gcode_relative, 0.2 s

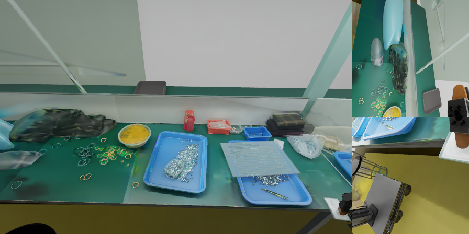R 415 -716 796, 28 53 -80, 37 71 60, 37, tips -95 -77 146, -94 -112 149, -71 -131 148, -38 -90 42, -19 -109 34. L 792 655 1558, 58 5 -81, 63 60 49, 49, tips -96 74 149, -102 123 152, -77 141 150, -38 91 41, -19 109 34. Base. Camera 93 2 1549, 81 0 -59, 0 -100 0

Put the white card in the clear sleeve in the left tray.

T1 G91 G1 X0.0 Y4.0 Z0.1 A0.0 B0.0 C0.0 S25.2
T1 M100 (thumb) -0.2 -2.2 -2.3
T1 M100 (index) 6.3 8.9 -3.6
T1 M100 (middle) 6.3 9.5 -3.5
T2 G91 G1 X0.0 Y0.0 Z0.0 A0.0 B0.0 C0.0 S47.6
